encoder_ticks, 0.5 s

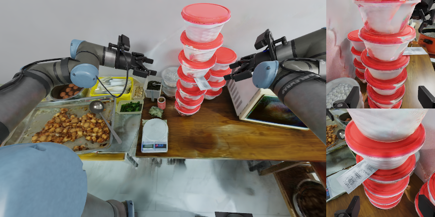R joints -90 -91 -100 -52 131 -51, 576 -261 389, 36 67 -65, 88 -48 0, 88. L joints -76 -96 -98 -72 24 87, 604 64 392, 23 -89 -39, -97 -25 0, 88. Camera 80 -4 767, 60 4 -80, 4 -100 -2
1027,1013,913,1458,3540,1468,88,1181,953,929,1228,2325,3034,88

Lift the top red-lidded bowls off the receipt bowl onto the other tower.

1022,968,954,1429,3582,1407,88,1154,887,1007,1116,2290,3138,88
